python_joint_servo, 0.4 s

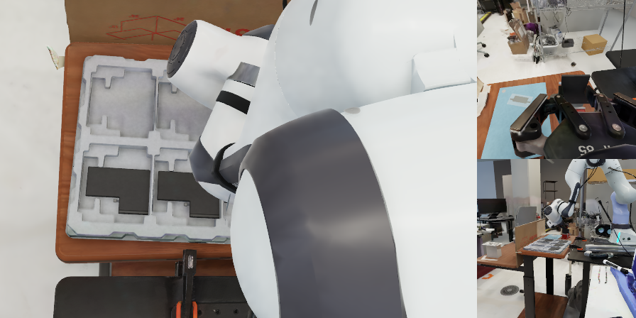R joints 17 28 -12 -127 -57 113 -28, 458 -156 108, -18 -85 -49, -98 21 0, 43. Camera 148 200 851, 38 -19 -91, -9 -98 16
arm.servo_j([0.298, 0.495, -0.214, -2.213, -1.004, 1.979, -0.486])
arm.gripper.move(0.043)

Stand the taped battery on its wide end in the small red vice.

arm.servo_j([0.292, 0.537, -0.211, -2.205, -1.016, 2.003, -0.445])
arm.gripper.move(0.004)
